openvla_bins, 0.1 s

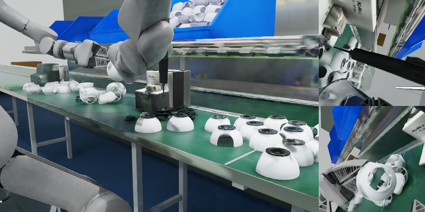R -121 -120 854, -29 -4 96, 53 83 19, 92. L -140 -157 974, 85 22 -49, 25 -97 -1, 4. Camera 224, -1 -98 -20

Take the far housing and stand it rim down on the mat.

129 126 129 129 128 127 195 127 128 124 121 127 125 0
